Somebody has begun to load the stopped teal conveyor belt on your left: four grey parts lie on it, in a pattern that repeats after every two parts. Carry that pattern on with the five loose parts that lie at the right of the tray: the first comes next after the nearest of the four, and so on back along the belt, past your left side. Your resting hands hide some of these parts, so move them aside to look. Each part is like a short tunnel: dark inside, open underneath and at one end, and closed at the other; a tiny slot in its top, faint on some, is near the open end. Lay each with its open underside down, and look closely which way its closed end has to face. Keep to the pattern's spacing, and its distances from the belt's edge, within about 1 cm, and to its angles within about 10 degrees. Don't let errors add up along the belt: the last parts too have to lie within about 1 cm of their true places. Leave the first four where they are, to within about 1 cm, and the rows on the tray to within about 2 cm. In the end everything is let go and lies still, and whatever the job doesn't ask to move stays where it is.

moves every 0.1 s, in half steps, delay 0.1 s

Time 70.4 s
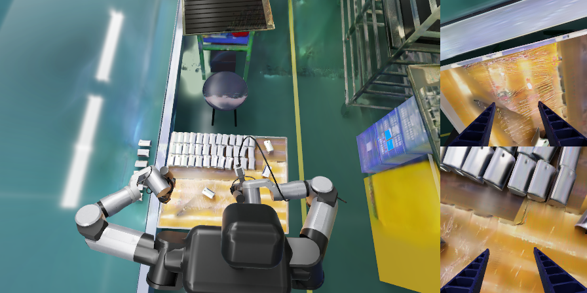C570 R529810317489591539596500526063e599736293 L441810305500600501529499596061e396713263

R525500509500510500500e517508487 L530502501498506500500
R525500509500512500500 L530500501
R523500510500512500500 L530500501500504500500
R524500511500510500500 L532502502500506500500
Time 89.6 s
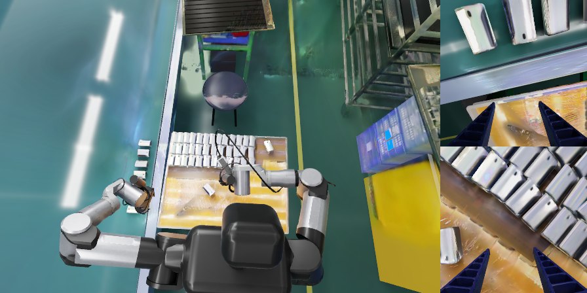C570 R511810330476591533581499559062e588729300 L416810293499600500527500596062e395691253

R523500516 L533500508500506498500
R523502516 L531500508500506500500
R514502511 L521498506
R515500509498504502500e511508494 L521498506500506498500
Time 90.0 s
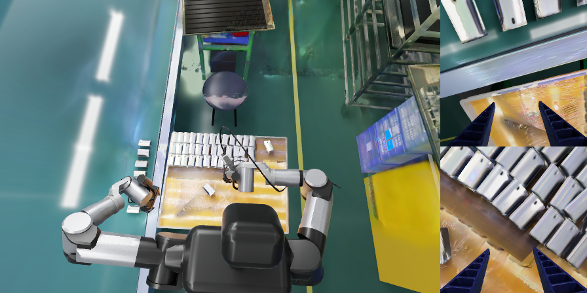C570 R516810333477591534582499558062e591728299 L421810294500600500530500595062e395695254

R518500511e516508493 L525500507500506500500
R527502517 L531500510500506500500e494534501
R523500516500504500500 L533500510500506498500e494536501
R523500516 L531500506500506498500
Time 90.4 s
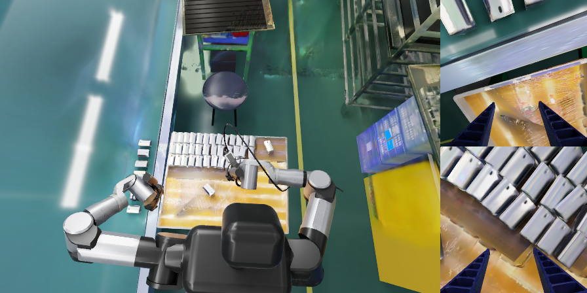C570 R520810336477592533583500556062e594729298 L426810296500600501534500594062e394699255

R523500516 L530500503500506500500
R525500517500504500500 L531500508500506500500
R525500517 L531500510500506500500
R515502509 L521498508
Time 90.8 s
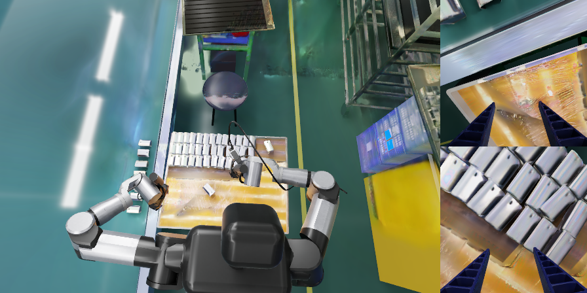C570 R525810339478591534584500554062e597728297 L432810297500600500538500593062e394705256

R516502511500502500500 L521498506500504498500
R518500513500502500500 L525500507500506500500
R525500519500504500500 L531500508500506500500
R523500516 L531500508500506498500
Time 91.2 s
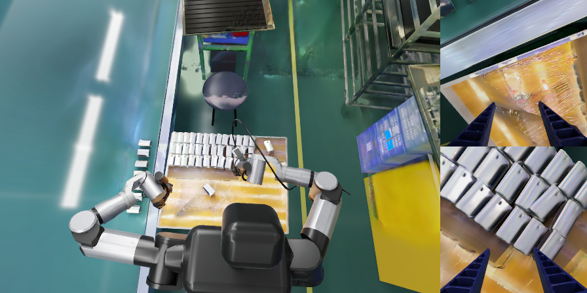C570 R529810342479592535585499553062e600727296 L437810299500600500541500591062e394710258

R525500517500504502500 L529500507500506498500
R525500517 L529500507500506500500
R525500517500504500500 L531500506500506500500
R523500516 L531500506500506500500
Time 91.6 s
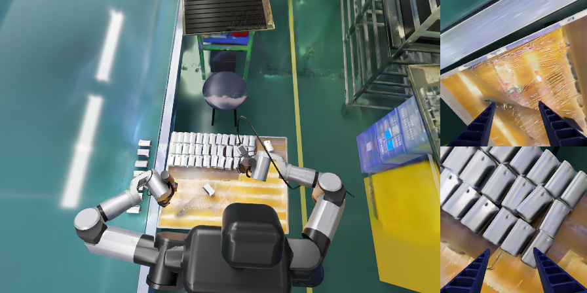C570 R534810345479591535586500551062e602726295 L442810300500600500544500590062e395715260

R514500511e507508493 L518500503
R516502511500502500500e507508493 L520500504500504500500
R520502514500504500500 L524500504500506500500
R523500516 L531500508500506500500
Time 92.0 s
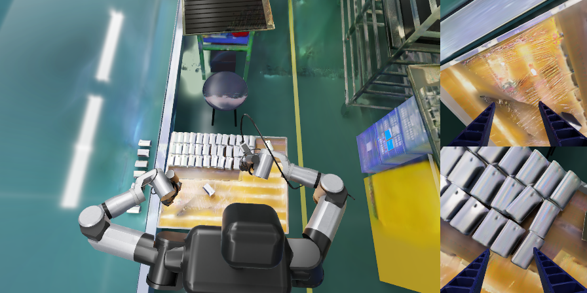C570 R537810348480592535587499550062e604727294 L446810301500600500547500588062e397719263

R525500517500504502500 L529500507500506500500
R525500517 L529500507500506500500
R525500517 L527500507500506500500
R523500516500504500500 L529500507
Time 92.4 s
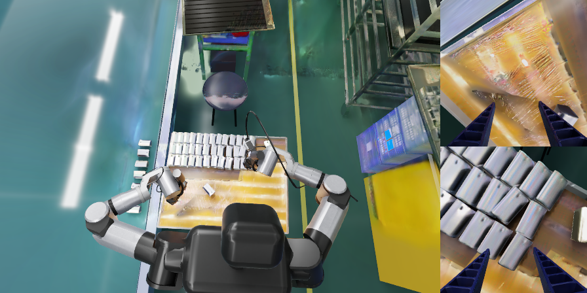C570 R542810351480591535588500548062e606726293 L452810303500600500551500586062e399724267

R525500517 L527500507500506500500
R514500511 L517500505
R516500513500504500500 L517502505e511522508
R520500514 L523502506500504500500e516526513
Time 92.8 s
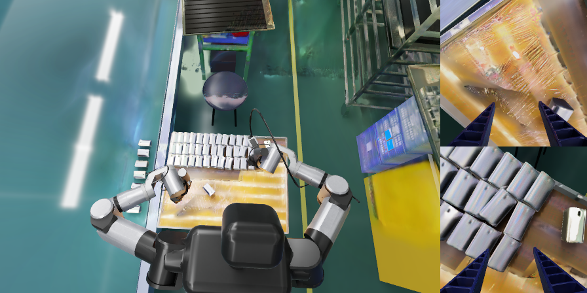C570 R546810354482592536589500546062e607725293 L457810304500600500553500585062e402727271

R525500517 L529500507500506500500
R525500517500504500500 L527500509502506500500
R523500516 L527500507500506500500
R523500518500504500500 L527500507
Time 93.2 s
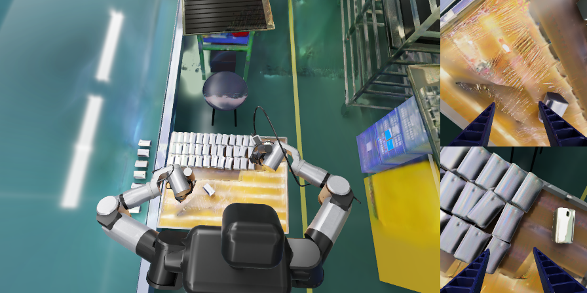C570 R551810357482592536589500545062e608725292 L462810305500600500556500583062e405732274

R527500519 L529500509500506500500
R525500517502504502500e507508493 L529500507500506500500
R516500511e505508493 L517500505
R516504511 L517502505500504500500
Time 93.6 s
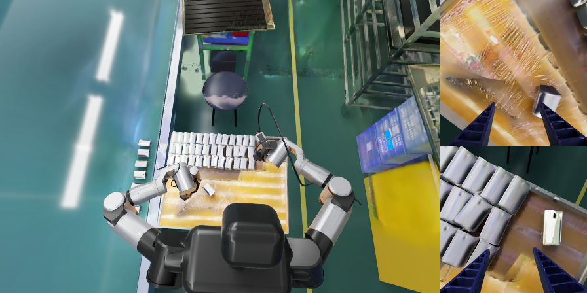C570 R556810360483591537590500543062e609725292 L468810307500600500559500580062e409735278

R519502516 L521504506
R525504517500504500500 L527502507500506500500
R525504517 L527502507500506500500
R523504516 L527502507500506500500
